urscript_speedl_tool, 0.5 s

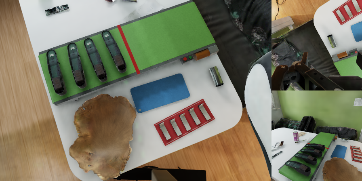R 317 426 129, 24 97 5, -96 23 17, 87. Camera 854, 1 97 24, 100 -1 0

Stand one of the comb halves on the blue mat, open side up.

speedl(in_tool([-0.062, 0.244, 0.081, -0.13, 0.00, -0.29]), a=5)
rq_move(32)
